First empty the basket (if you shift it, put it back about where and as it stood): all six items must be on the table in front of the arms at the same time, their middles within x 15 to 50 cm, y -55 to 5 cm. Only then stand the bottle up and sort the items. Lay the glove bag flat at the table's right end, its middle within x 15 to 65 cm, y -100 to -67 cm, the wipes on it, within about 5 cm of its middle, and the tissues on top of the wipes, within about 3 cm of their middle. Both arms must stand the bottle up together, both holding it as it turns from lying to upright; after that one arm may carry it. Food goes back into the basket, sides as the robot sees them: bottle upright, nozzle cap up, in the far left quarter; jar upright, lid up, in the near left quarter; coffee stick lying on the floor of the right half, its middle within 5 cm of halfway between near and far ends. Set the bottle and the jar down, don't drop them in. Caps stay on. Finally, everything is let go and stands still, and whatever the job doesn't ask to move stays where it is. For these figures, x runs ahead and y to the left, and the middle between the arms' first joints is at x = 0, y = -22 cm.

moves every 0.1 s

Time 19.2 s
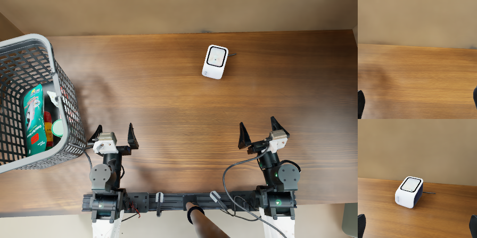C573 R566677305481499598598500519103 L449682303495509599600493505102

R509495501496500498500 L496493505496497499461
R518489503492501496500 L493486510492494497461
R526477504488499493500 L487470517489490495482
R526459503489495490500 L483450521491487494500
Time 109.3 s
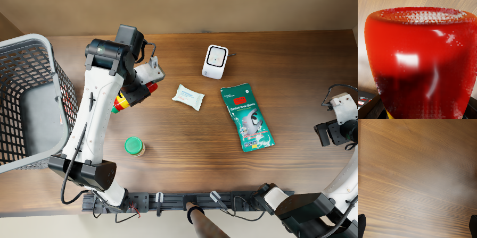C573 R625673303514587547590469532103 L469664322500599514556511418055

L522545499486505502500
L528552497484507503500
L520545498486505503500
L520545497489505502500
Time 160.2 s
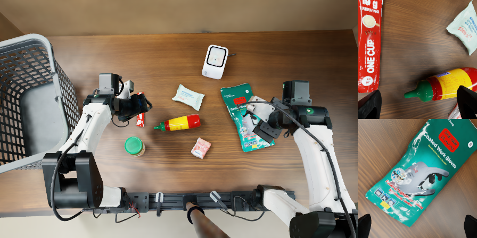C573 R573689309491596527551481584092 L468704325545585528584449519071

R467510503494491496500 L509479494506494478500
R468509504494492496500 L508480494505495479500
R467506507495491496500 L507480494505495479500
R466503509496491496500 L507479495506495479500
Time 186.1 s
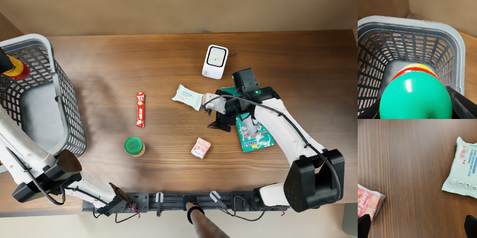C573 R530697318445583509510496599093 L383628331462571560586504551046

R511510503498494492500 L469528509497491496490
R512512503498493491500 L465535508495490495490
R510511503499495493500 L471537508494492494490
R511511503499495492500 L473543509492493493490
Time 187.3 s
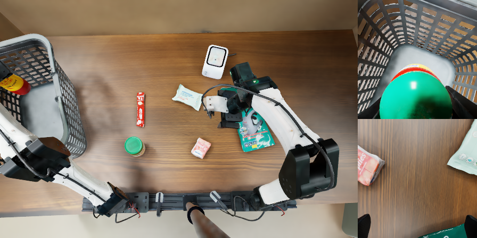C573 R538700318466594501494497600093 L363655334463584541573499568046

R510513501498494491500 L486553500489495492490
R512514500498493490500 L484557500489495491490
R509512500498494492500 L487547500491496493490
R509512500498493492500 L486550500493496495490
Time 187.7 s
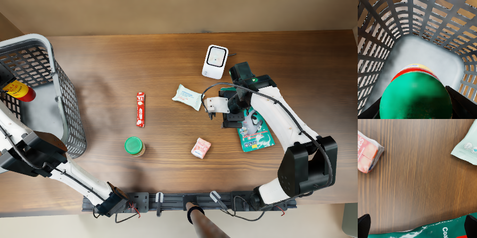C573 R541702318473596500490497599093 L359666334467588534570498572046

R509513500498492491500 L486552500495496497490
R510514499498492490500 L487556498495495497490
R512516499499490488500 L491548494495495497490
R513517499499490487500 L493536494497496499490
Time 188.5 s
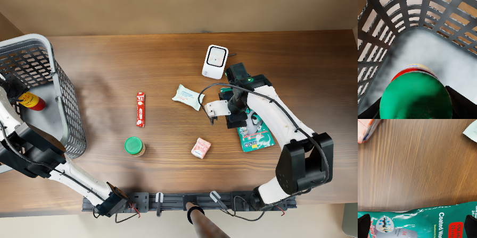C573 R547705319490600502478496597093 L354690334468590529565499576046

R508517494496494492500 L501509496
R507517493496495494500 L501506495
R507517493496495494500 L500504496
R506518492495495494500 L500505496
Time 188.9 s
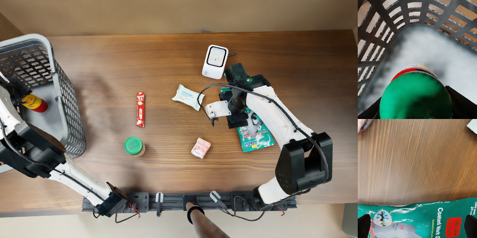C573 R548705320495600503474496597093 L354693334468591528565499576046

R506518492495495494500 L500505496
R506519491495496494500 L500507496
R506519491495496495500 L501509495
R505518491495497496500 L501509495
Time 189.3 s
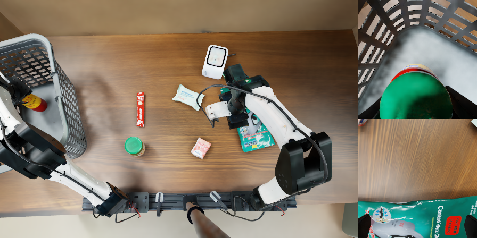C573 R549706320497600504473496596093 L354694334467590530565499576046

R504517492495497496500 L502508495
R504516492495497497500 L502508495
R503516491494497497500 L502509495
R503516491494497497500 L502509495
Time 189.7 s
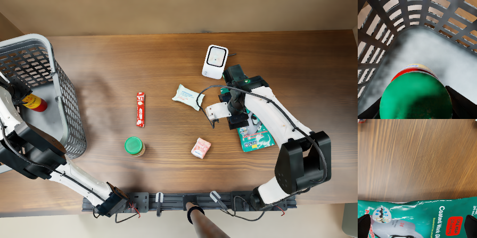C573 R549707319499600502471497596093 L354694334467590530565499576046

R502513493495498498500 L502509495
R502508495497499499500 L501508495497500499490
R501503498 L501508495497500499490
L501508496
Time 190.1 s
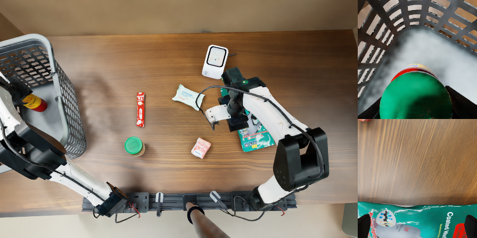C573 R550710317500600499470501595093 L354694334466589530565499576046

L501508496
L501507496
L501507496
L501507496
L500507497
L500507497
L500506497
L500506497
L500506498
L500505498
L500505498
L500505498
L499505499
L499505498
L500505499
L499505499
L500505499
L500505499
L499504499
L500504499
L499504499
L499504499
L499504499499500499526
L499504499499500499526
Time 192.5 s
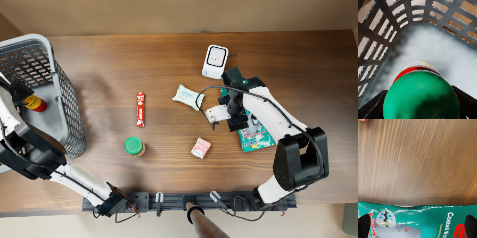C573 R550710317500600499470501595093 L354696332467591526564502577063

L500502502501500499515
L500489509506501501500
L500484510507501501500
L500484510506501501500
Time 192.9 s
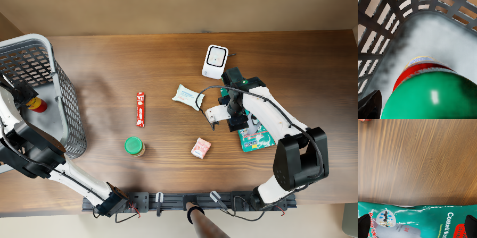C573 R550710317500600499470501595093 L354699331468592523564503577070

R501513502 L502476508506501501500
R501525505 L503469506506501501500
R502533501498501499500 L503461504505500502500
R504534498497501499500 L503456503505500503500
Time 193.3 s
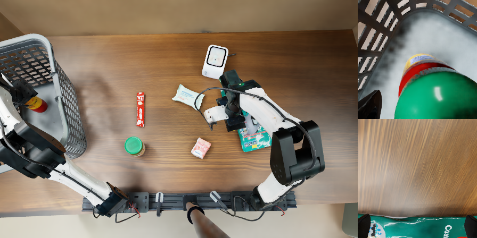C573 R549718320500600500470500595093 L355697330470593523565502576070

R504529498 L503450502506500504500
R504526498 L504447502506500504500
R510519500 L505443502506500504500
R516513501499502500500 L505443502507500504500
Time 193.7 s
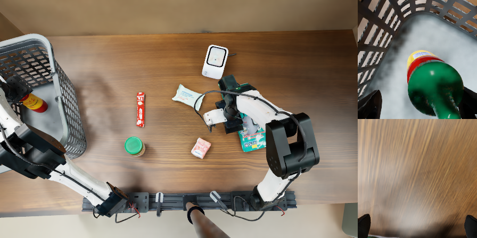C573 R550726320500600499471501596093 L356688329471593523565502576070

R522507504499503500500 L506445502506500504500
R525503505 L507447501506501504500
R525502506499501500500 L510448504506502504500
R525500508 L515452506506504503500
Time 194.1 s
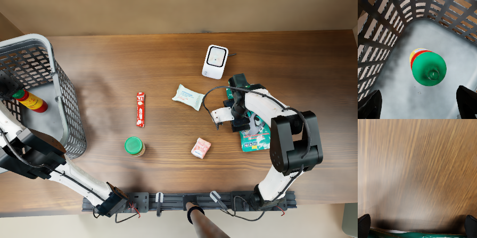C573 R557727321500600498475502597093 L357678328470592524565502576070

R524499509500500500500 L519453508506506504500
R524498511501500500500 L522456510505508503500
R527496514502501500500 L532459513505510503500
R531495517502502500500 L536461518506512504500
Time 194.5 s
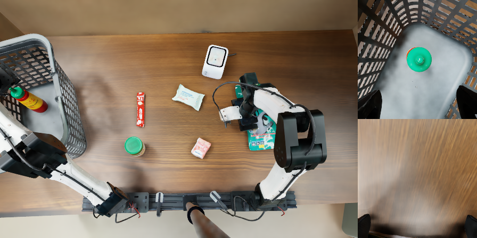C573 R566728322501600497478503598093 L361666328468591527567502574070

R534495519502502500500 L542469515504512502492
R535495518502502500500 L544465512504512502492
R535495516502502500500 L546463509505511502494
R536494515502502500500 L547464509505511502500
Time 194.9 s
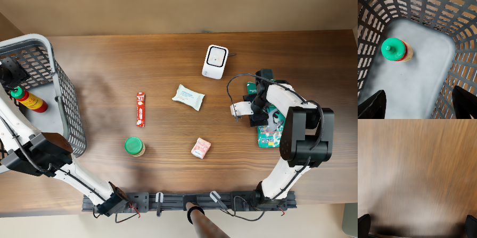C573 R578729327500600498485502599093 L373661332471591529575502566062

R536494515502502500500 L549468507504511501500
R536495514501502500500 L550474506502510500500
R537495513501501500500 L549478505501510499500
R537495513502501500500 L549480504501509499500
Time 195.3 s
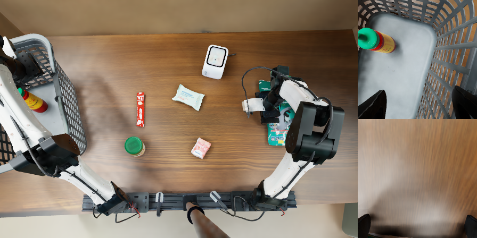C573 R590729330500600498490502599093 L387657334476592530582502558062

R537495512502502500500 L547480503502508499500
R537495512501502500500 L548478502502508499500
R537495511501502500500 L549481499501507498500
R538495511502502500500 L548484501501507498500
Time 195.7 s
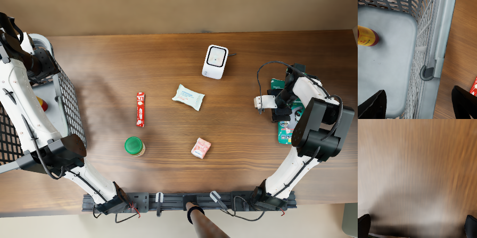C573 R601729332500600498494502600093 L399655335481594530586502551062

R538495510502502500500 L547487501501507498500
R539495509502502500500 L547491498500506498500
R538495508501502500500 L546496496499506498500
R538495508501502500500 L546501495497506497500
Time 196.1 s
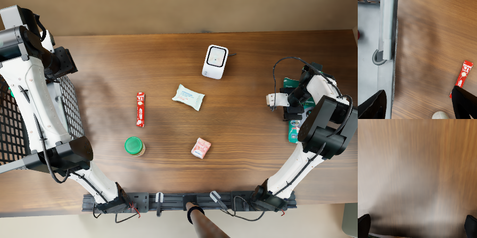C573 R613729334499600498500502600093 L413655337485595529590501544062

R529488508502502500500 L543505495496506498500
R520480507 L541509495495506498500
R504469507 L538512494494506498500
R494462508 L536514494493506498500
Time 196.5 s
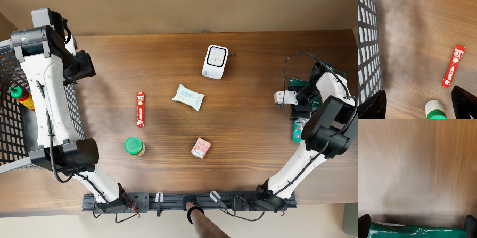C573 R619725334498600496502504600093 L425661336491597522593501536062

R480466510503501499506 L534516494492506498500
R469467515506503497506 L533519494492506498500
R461468517507505497500 L528520494493505498500
R457471512505507498500 L523520495494504499500
